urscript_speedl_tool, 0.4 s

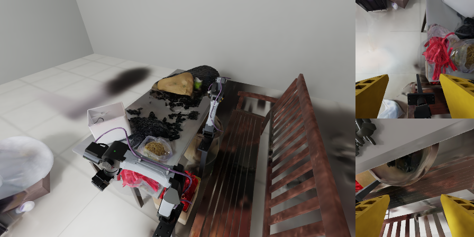R 372 819 1216, 1 100 2, 71 -2 70, 92. L -309 641 369, -38 90 22, 48 -1 88, 93. Camera 950, 0 64 77, 100 0 0

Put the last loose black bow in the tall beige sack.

speedl(in_tool([-0.001, 0.000, 0.000, 0.00, -0.02, 0.00]), a=5) # right
rq_move(1) # right
speedl(in_tool([0.000, 0.000, 0.000, 0.00, 0.00, 0.00]), a=5) # left
rq_move(0) # left
